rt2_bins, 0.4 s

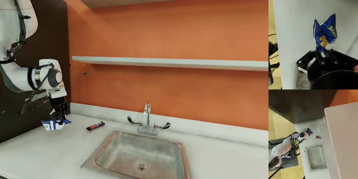R 506 236 239, 14 -2 -99, 96 26 13, 25. Camera 23 -325 549, 95 27 -16, 28 -96 5

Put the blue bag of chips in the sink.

0 130 92 129 127 127 127 184
